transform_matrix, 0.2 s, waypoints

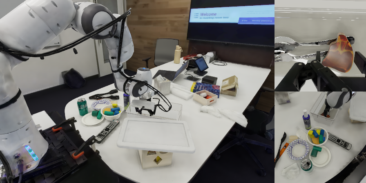R 632 -43 41, 10 3 -99, -43 90 -2, 63. Camera 0 -570 635, 65 62 -44, 69 -73 -1
matrix: -0.895 -0.434 0.101 0.632 -0.433 0.901 0.031 -0.043 -0.105 -0.017 -0.994 0.041; gripper: 0.063

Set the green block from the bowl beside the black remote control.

matrix: -0.923 -0.376 0.079 0.623 -0.374 0.927 0.033 -0.040 -0.086 0.001 -0.996 0.119; gripper: 0.037
